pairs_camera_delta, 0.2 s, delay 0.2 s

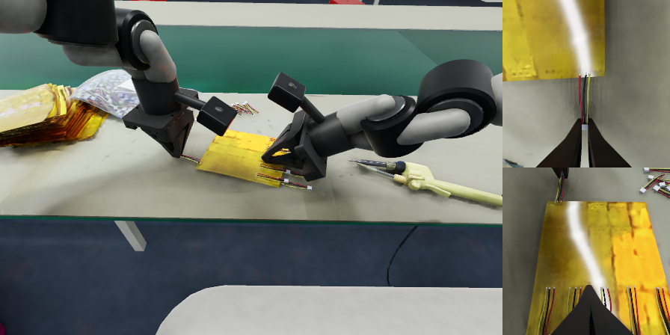R 30 -16 419, -77 27 58, 27 -69 67, 0. L -129 -29 423, 0 70 72, -33 68 -66, 5. Base. Camera 302, 1 -70 -72

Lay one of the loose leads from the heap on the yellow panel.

R: position x=+0 y=+0 z=+0 | L: position x=+2 y=+3 z=+2 rotation rx=+0.0 ry=-0.1 rz=+0.1 grip=-5 | base forward=+0 left=+0 turn_left=+0.0
